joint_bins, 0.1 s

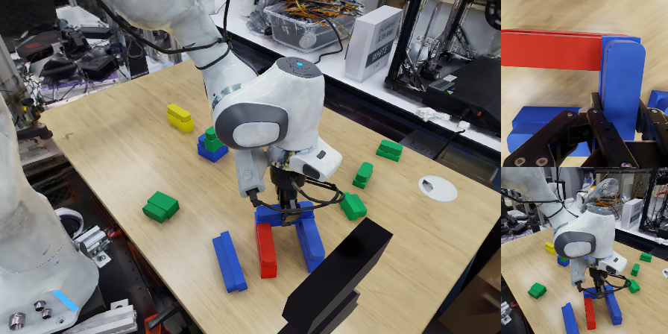R joints -2 8 -14 -144 6 153 3, 449 -138 61, 0 0 -100, 42 91 0, 32. Camera 138 -487 624, 40 62 -68, 84 -54 0

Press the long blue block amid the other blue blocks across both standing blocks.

128 128 128 128 128 128 128 0
